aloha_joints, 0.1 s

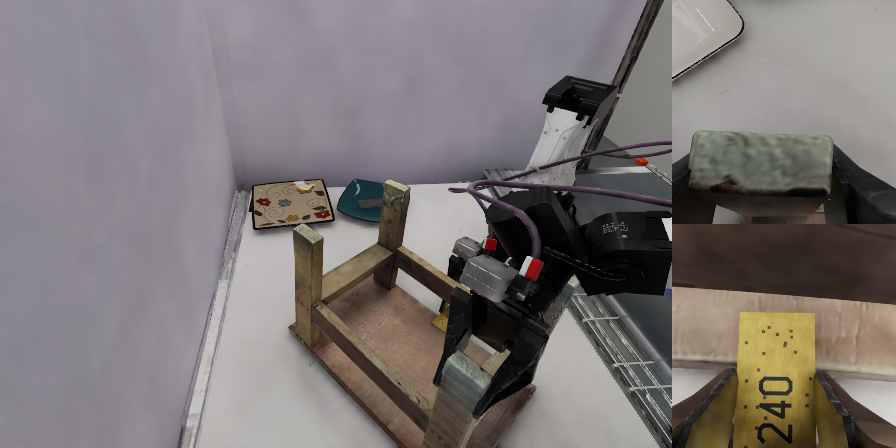R joints 42 104 34 47 2 0, 328 -15 35, 71 60 -38, 65 -76 3, 37. L joints -26 95 78 -23 -60 -34, 432 247 229, 73 61 -32, 63 -77 -2, 48. Camera 583 472 644, -5 -79 -61, -100 6 0
[-0.456, 1.658, 1.363, -0.393, -1.052, -0.587, 0.56, 0.735, 1.813, 0.593, 0.825, 0.034, -0.007, 0.43]

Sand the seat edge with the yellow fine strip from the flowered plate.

[-0.456, 1.658, 1.363, -0.393, -1.052, -0.587, 0.06, 0.543, 1.812, 0.578, 0.800, 0.033, 0.046, 0.00]
